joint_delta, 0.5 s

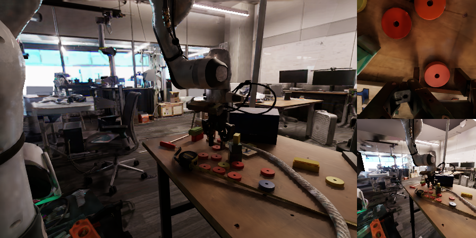R joints 15 28 -5 -114 3 141 10, 601 106 16, -2 0 -100, 4 100 -1, 48. Camera 65 -296 269, 64 74 -22, 76 -65 -2

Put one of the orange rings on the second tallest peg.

R499504501498501514499500
